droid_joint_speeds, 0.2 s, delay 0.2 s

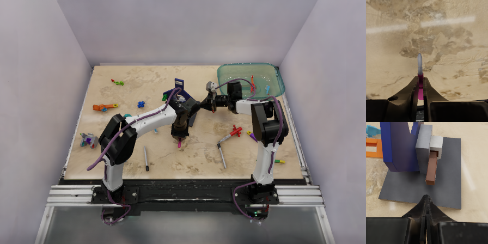R joints 11 120 69 13 -64 -34, 431 -76 70, 17 95 -26, 98 -18 -3, 0. L joints -48 112 86 -56 -6 -41, 249 23 64, 16 -4 -99, -11 -99 2, 7. Camera -155 12 954, 48 0 -87, 0 -100 0

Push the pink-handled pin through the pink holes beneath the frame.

[0.23, -0.58, -0.27, -0.27, 0.46, 0.22, 0.84, 0.13, -0.04, -0.03, -0.04, 0.10, -0.25, 1.00]
